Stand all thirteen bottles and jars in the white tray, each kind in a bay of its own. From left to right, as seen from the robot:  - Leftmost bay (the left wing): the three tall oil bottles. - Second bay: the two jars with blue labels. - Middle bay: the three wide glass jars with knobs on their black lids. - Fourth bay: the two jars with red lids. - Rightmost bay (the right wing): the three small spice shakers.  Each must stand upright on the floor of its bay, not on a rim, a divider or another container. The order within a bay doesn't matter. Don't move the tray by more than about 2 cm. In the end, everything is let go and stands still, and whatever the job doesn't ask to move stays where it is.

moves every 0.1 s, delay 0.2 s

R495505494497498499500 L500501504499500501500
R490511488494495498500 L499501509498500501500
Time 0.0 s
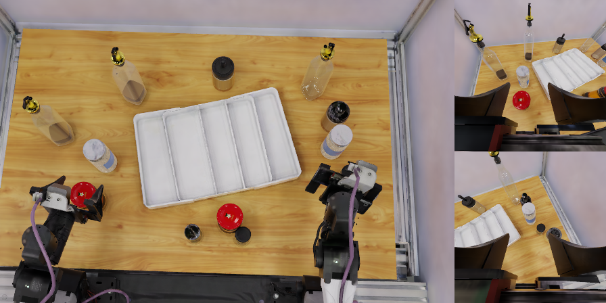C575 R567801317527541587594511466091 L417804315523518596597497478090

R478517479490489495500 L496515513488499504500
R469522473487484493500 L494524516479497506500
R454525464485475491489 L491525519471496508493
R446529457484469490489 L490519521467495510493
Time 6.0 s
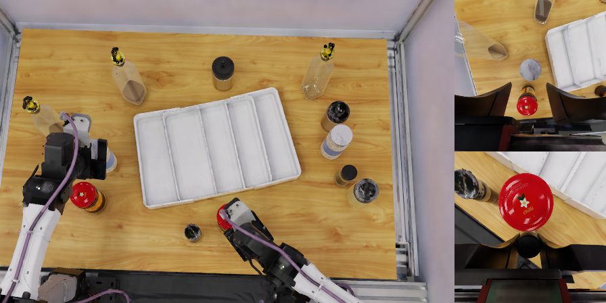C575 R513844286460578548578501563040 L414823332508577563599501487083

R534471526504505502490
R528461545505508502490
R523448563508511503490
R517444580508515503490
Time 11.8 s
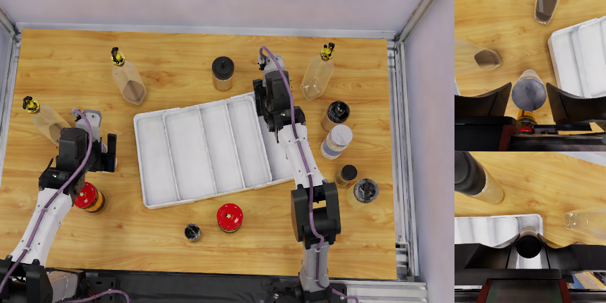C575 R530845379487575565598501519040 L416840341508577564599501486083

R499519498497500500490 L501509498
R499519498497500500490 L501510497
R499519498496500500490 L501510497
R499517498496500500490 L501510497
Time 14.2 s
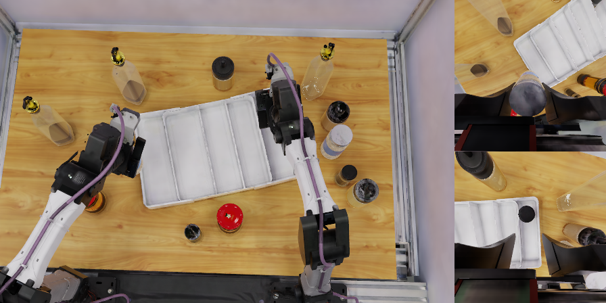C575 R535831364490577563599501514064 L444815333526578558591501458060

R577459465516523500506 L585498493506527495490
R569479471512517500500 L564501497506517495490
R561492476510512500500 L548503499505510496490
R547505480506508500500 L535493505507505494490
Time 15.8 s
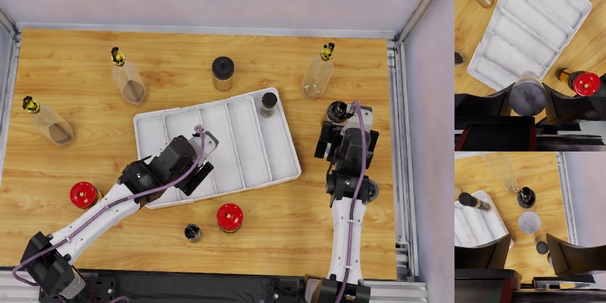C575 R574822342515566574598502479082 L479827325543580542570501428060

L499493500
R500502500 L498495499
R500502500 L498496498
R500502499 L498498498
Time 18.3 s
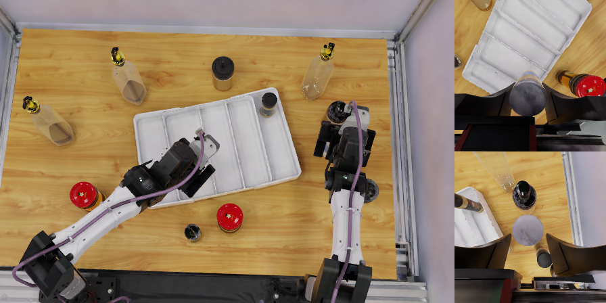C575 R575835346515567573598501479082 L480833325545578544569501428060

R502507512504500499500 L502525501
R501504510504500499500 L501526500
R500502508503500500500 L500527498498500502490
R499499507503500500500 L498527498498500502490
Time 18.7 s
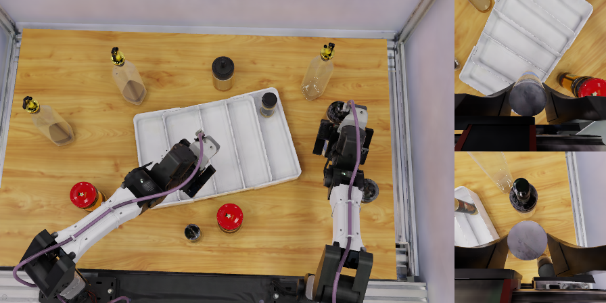C575 R576840349515566573598501479082 L481834326547576545569501428060

R499497506 L498527497497500503490
R499496505 L498526497497500503490
R499497504 L498524497497501503490
R498497504 L498524497497501503490
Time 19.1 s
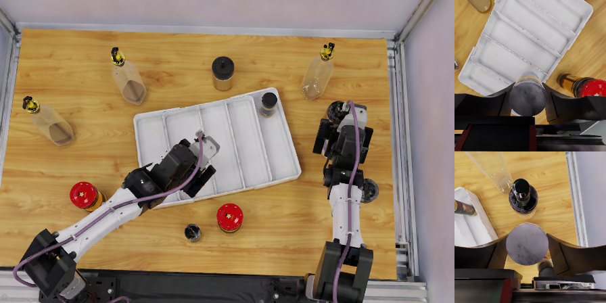C575 R576841350515566574598501479082 L482835326547575546569500428060

R498498503 L498522497497501503490
R498498502501500500465 L498516497498500503518
R498499501501500500465 L499507499499500501518
R499500501500500500474 L500500500500500500516
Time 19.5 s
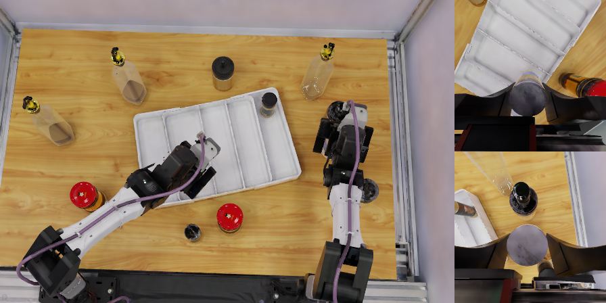C575 R576840350515565575598501480077 L481840326546577544569500428061

R500500500500500500487 L497504496
R501500500500500500487 L495505495498500503500
R500500500500500500487 L495505495498500503500
L495505495497500502500
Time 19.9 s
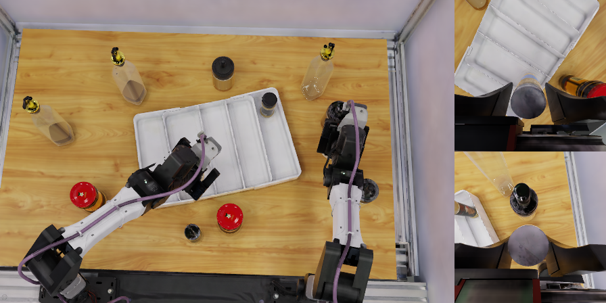C575 R576840350515564575598502480060 L482840327547576545569500428077

R499482505503499499490 L493499492497500503500
R499464510507499498490 L491493490497500503500
R498458508506498498490 L488480488497500503500
R498452507506498498490 L487467486
R493444502506498498490 L488452488
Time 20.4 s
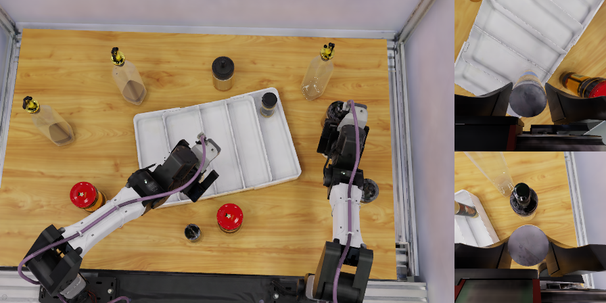C575 R576840350514565575598501480060 L480841325544579543569500428077

R488437497508498498490 L490443491503500497500
R474427491509495498490 L489446494504498497500
R464421487509494498490 L485454494504497498500
R449417492509490498490 L470462492504493500500
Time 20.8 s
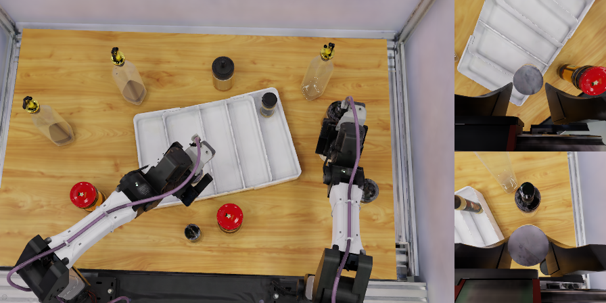C575 R573835348512568572598501482060 L477832321544580542569501427077

R439416496509487499490 L457465492504489501500
R429425507508482499490 L441456497510482499500
R424435514507479500490 L429453501514477497500
R421447522507477500490 L419454515519470494493
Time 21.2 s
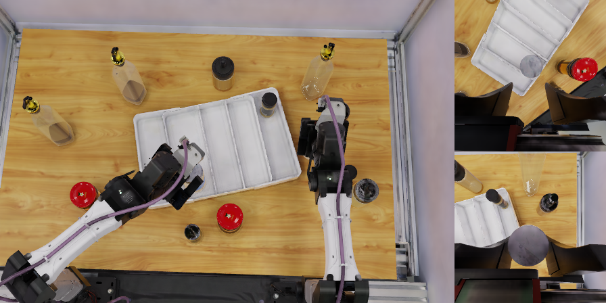C575 R555818346502565576600501496060 L470821318543577547571503430077

R417459529507474500490 L418455526523467491493
R414470532507474500490 L418466539527465490490
R411472532509473501490 L420472548529465489495
R410479527509475502490 L420478551532466489495
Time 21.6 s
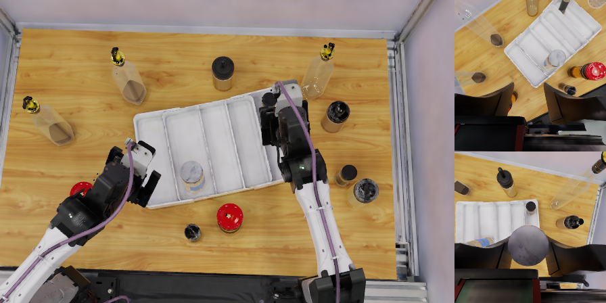C575 R529807352483564575598501520060 L447807321532564570587508452070

R411485522509477502490 L420476551534468489500
R414493517508480502490 L423476544534473490500
R416496517507482502490 L426472538534479492500
R426496516506486502490 L433474531529485495500
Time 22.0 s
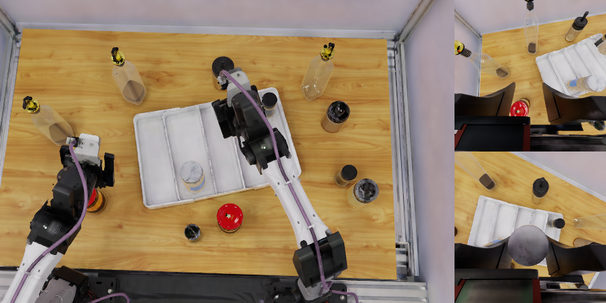C575 R502812358467566567590502543060 L421807333507543590599507489065

R435494515505490502490 L439478526523490498500
R450490514506494502490 L451485518515493499500
R460487514507496503490 L458493512509494499500
R473482513507498504490 L472498508505497499500
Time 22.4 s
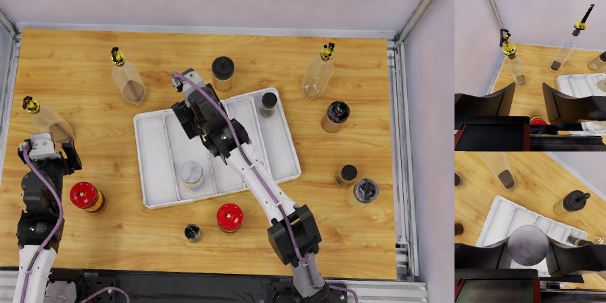C575 R479823361459570559583502556060 L397806341486524596599502514065

R480478514508500504490 L480499506504498500500
R487472513508501505490 L490497506504501500500
R492467512508501505490 L496496505503501500500
R495466511508501505490 L498495505503502501500
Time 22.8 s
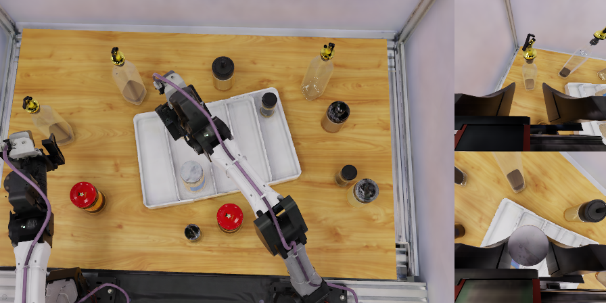C575 R470828362457571556580502560060 L387807343480521596598500520065

R496465511508501505490 L498495504503501501500
R496467509508501505490 L498495504503501501500
R496468509508501504490 L498495504
R496471508507501504490 L498496503
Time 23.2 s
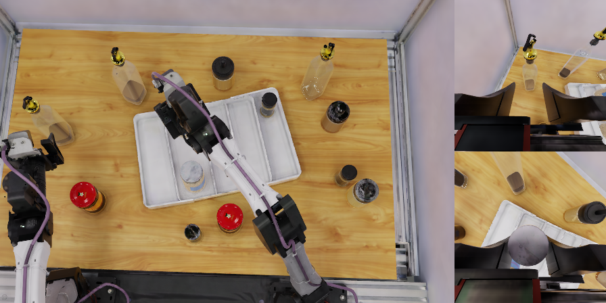C575 R469828363457570556580502559060 L387806343481521596598500520065

R497476506506501503490 L498497502
R499484504504501502490 L499499501
R500491501 L499500500
R500492500
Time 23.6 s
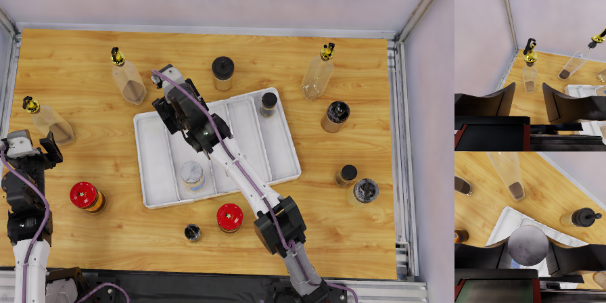C575 R469822365456566560581501559060 L386805344481518597598500519065

R500493500
R499493500
R500493500
R500493500
R500494500
R500494500
R500494499
R500496499
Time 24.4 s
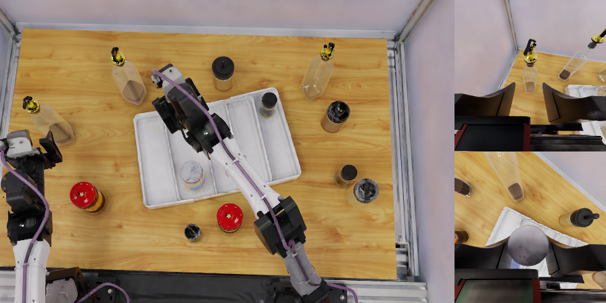C575 R469822365456566561581501558060 L386805344481518597598500519065

hold
R500503499
R500505500
R500505499
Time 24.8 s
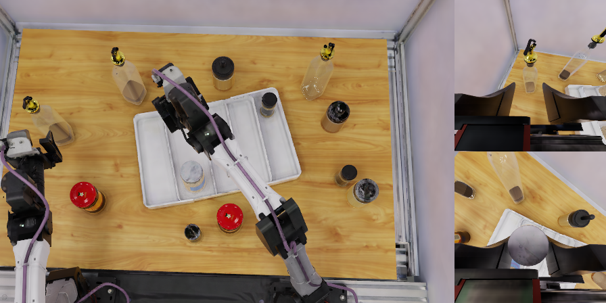C575 R469819365455564562581501558060 L386805344481518597598500519065

R500505499
R500505500
R499512499 L501493506502500500500
R498519499 L501485512505500501500
R497530497500499500490 L500487523505500501500
R497536495 L498487532506499501500
R498539496500499500490 L495485537507499501500
R498537499500499500490 L495481538508499501500
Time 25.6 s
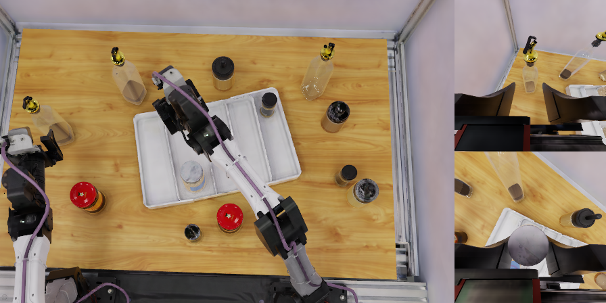C575 R468825365455565561581501559060 L386808347481520596598500519065

R497526502 L496481533508499501500
R498519503 L496484529507499501500
R497515503 L497486524506500501500
R498514502501500501490 L497487521506500501500
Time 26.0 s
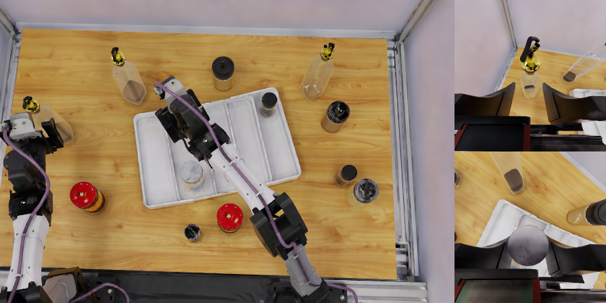C575 R469836363456567560581501559060 L384813355481523595598500519065

R499513501 L498482518506500501500
R500515500 L499478516507500501500
R500514499 L500475513508500501500
R501512499 L500474511508500501500
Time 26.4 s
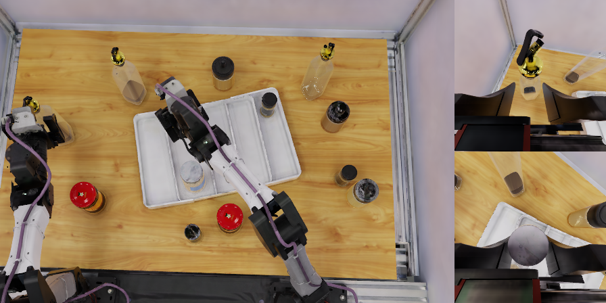C575 R468837364454564562581501559060 L383817359481525595598500519065

R501512499 L501476510507500501500
R501513498 L501477509507500501500
R501513498 L501477509507500501500
R501512498 L500479508506499501500
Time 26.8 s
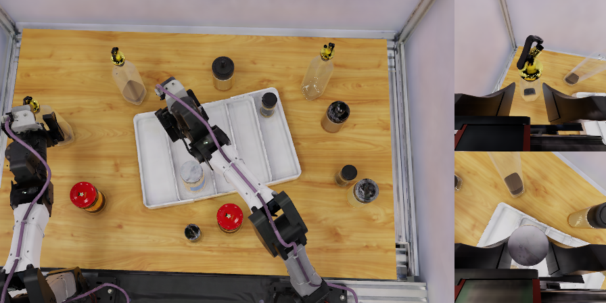C575 R468837364454563562581501559060 L383816360481524595598500519065

R501511498498500499518 L500487505504499501460
R501509499499500499518 L500495502502500500460
R501509499499499499516 L501501500500500500465
R503513495497499497500 L501503500499500500488
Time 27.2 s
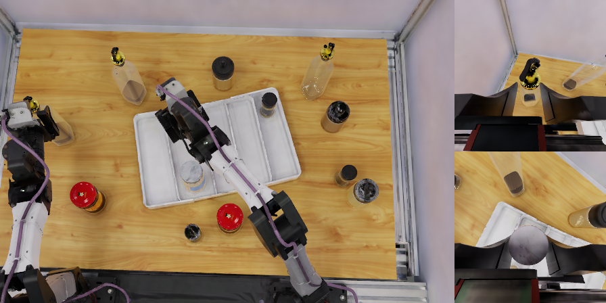C575 R468837365454563563581501559068 L383810362481518597598500519041

R505515493495499496500 L501503500499500499488
R505514493495499496500 L501503500499500499488
R504513494496499497500 L501503500
R507511490495500496500 L503482501504501501490
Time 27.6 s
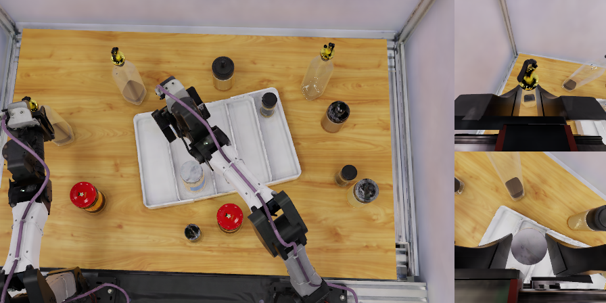C575 R467837365453561564581501559077 L383810362481518597598500519029

R509507486494500496500 L505461502509502502490
R510487485496499497500 L504456501509502502490
R508465487 L503450501509502502490
R509448487501500501500 L505447498510501502490
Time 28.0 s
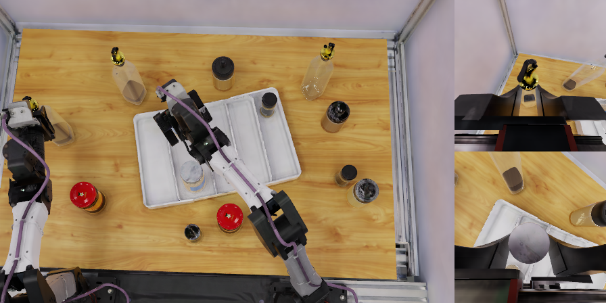C575 R469840363455566561581501559077 L383810362481519596598500519029

R509434487503500503500 L509443496512500502490
R512425492507501505500 L519438491513501501490
R515423496508503506500 L526433486514502501490
R518431505509503506500 L537427478514505500490
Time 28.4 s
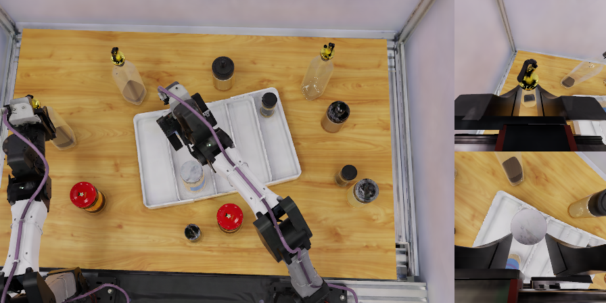C575 R472834358457569558581501559077 L386809362482524595598501518029

R519439513510503507500 L544424473515507499490
R527454534512505508507 L554424464514511498490
R534465549514507509507 L559426457513514498490
R541472566516511509508 L561430452513515497490
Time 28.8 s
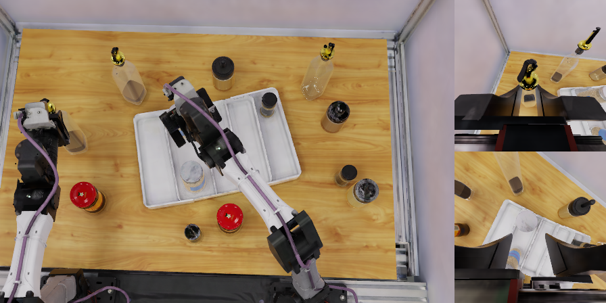C575 R476819358456564563582501557078 L399801356490524597600502510029

R544477575518515510500 L560433449512515495490
R540490573515515508500 L559447451510512495490
R534502569513514507500 L557459454507510494490
R524514552507510504500 L554482460504507497490
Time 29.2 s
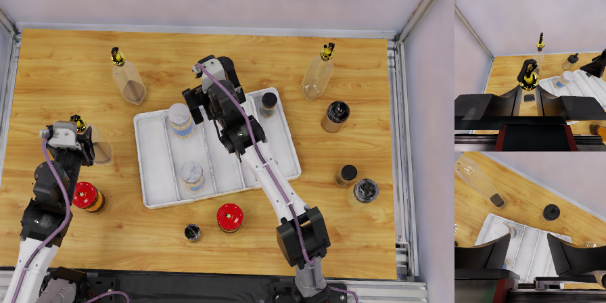C575 R491815374461554575589501546086 L422789342511521597599501489029

R517520538503507502500 L548500466500504499490
R511513527503505501500 L539498473503501498490
R507504522504503502500 L533496480505499496490
R505493518505503502500 L524490487506497495490
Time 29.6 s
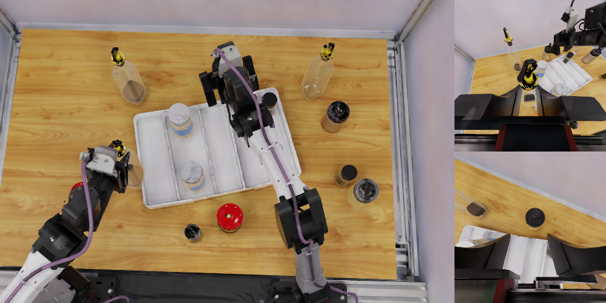C575 R499826386468554578593501537086 L445789328528524593596503471029

R504487517506502502500 L518485492507497494490
R503487515506502502500 L510481497507496493490
R502487515505502502500 L505478500508495492490
R503488514505502502500 L501476503508495491490
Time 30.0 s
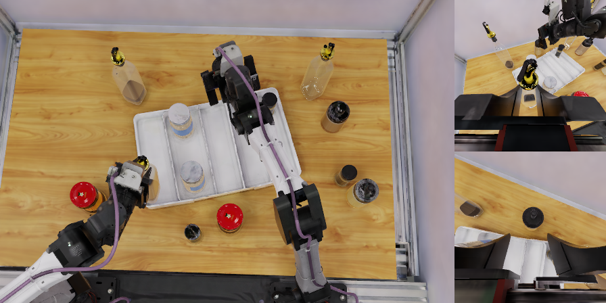C575 R500828388469554578593501537086 L455793321532527591594506466029

R503489514505502502500 L499476504508495491490
R503491511504502502500 L497476505507495491490
R502494507503501501500 L497477504507496491490
R501496504 L497478504506496491490
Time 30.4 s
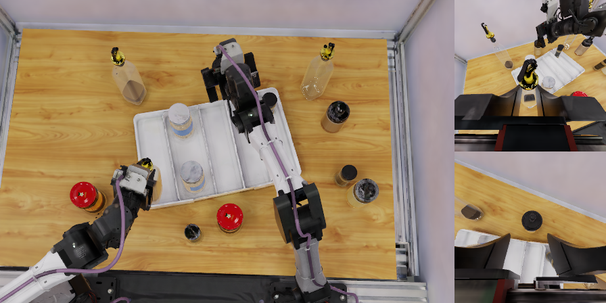C575 R500826390469552580593501536086 L457793320531526592594507467030

R500498501 L498477504506497491490
L498479503506497491490
L499481502505498492490
L498484501504499494490
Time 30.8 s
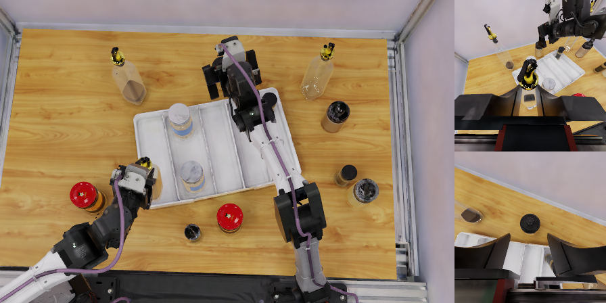C575 R500825392469550581593501536086 L456792321529524593595506469030

L498489500503500496490
L499494500
L500498500
hold
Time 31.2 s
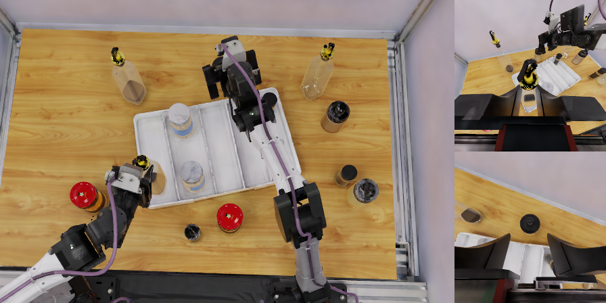C575 R500825392469550581594501535086 L456787321529518594595502470030

L501503500
L500503500
L501503500
L501503500
L501503500
L501503500
L501502500
L502503499
L501502500
L501502500
L500502500
L501502500
R499502503 L501510501
R498504506501500501500 L501517502499499501490
R497514512 L501526504
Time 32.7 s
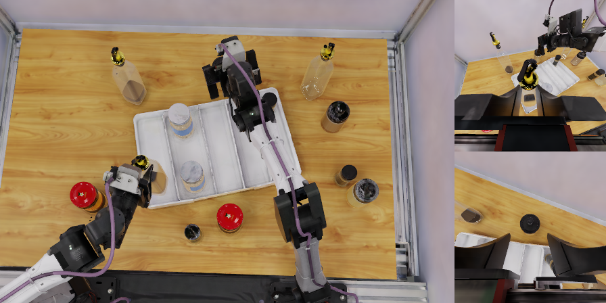C575 R500825392469550581594501535086 L456787321530517594595501470030

R496524516 L501533506500498500490
R495533520 L500537506
R495536521 L499535505
R495532520 L499530504502499497490
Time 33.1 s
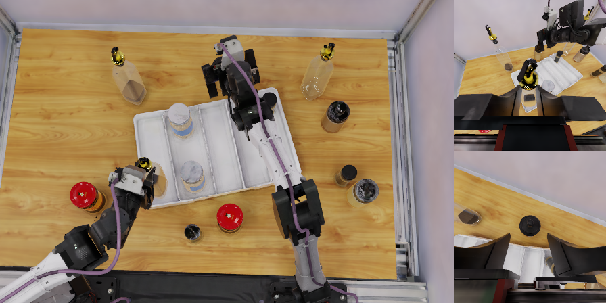C575 R499830394469550581594501535086 L457794321529520594595503470030

R495525519 L500525503502499497490
R495519517503500501500 L501517502503499496490
R496515515503500501500 L501512502503499496490
R497512513 L502508502503499496490
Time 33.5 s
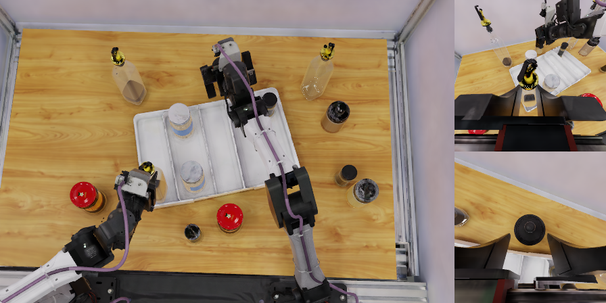C575 R498842398469552580594501535086 L456806321529522593595504470030

R497510511 L501506502503500497490
R498507509 L501505501502499497490
R499504508 L500505501
R499501506 L500504501
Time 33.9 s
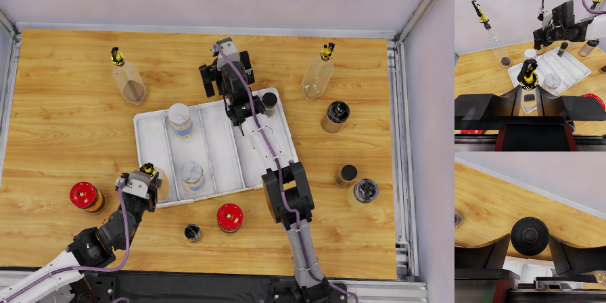C575 R497847401469551580594501535086 L457809322529520594595502470030

R500499506 L499503501
R500498505 L498504501
R500499504 L498504500
R500500504 L498504501
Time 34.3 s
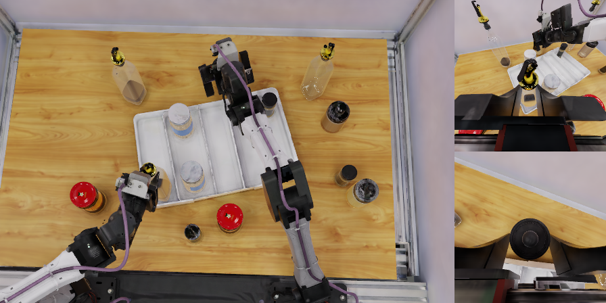C575 R497848402469551580594501535086 L457809322529519594595502470030

R500500504 L499503500
R501500503500500500466 L498502500501499500538
R501501502500500500466 L498502500500499500538
R501500501500500500476 L497504500499499501530
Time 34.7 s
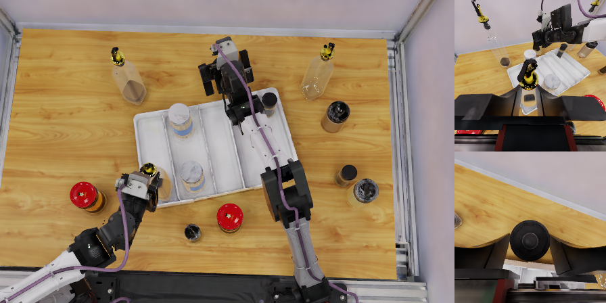C575 R497848402469550581594501535082 L457809322529518594595501470032

R501501500499500500488 L496513498497500505500
R501501500500500500488 L497516497496501506500
R500501499499500500488 L497516497496501506500
R500501499 L497515497496501506500
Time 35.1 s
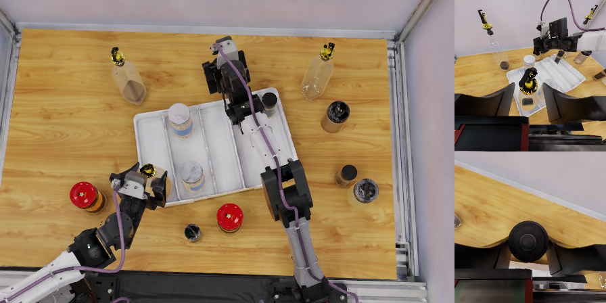C575 R497848403469550581594501535065 L458806323529513595596497471066

R500484500501500501490 L492519491495499508500
R499468500502500502490 L487522485494497509500
R500454499502499501490 L482515475496496507500
R500441499502497501490 L480505466497496505500
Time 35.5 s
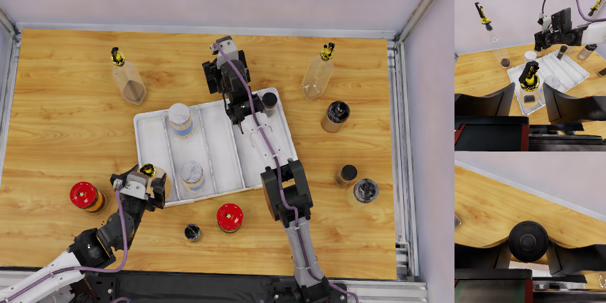C575 R497848403469550581594501535065 L456810322528517594596501472066

R498426500505495502490 L483488463500497501500
R496414501508494503490 L485478464501497498500
R489419489510491504490 L490482472501499498500
R483425477511488504490 L496484480500501498500
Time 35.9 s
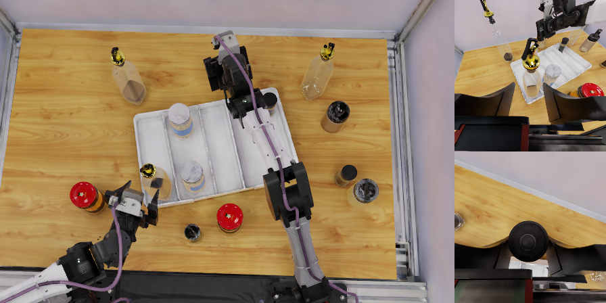C575 R498842403470554579594502535065 L452809311528519594595504471066

R478433456511483504490 L507497484499508498500
R474437442511480504490 L519509482497515499500
R472452434510479503490 L527520476496524503500
R468464433509478503490 L531531469494532508500
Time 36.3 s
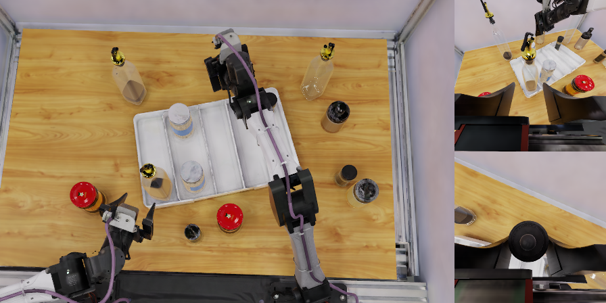C575 R499834396465554576591502541065 L452807304532519593594504467066

R471473444508482503490 L535528467495539507500
R478479455507486503490 L537521465496544504500
R484476472508491504490 L536519468496544503495
R487472481510493504490 L535517471497543502495
